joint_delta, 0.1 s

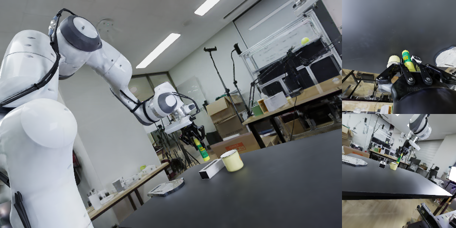R joints 19 26 -6 -114 8 154 -6, 656 153 195, 23 6 -97, -23 97 1, 30. Camera -72 -465 333, 72 69 7, 64 -63 -44

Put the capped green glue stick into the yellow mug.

R489571492622494435512470
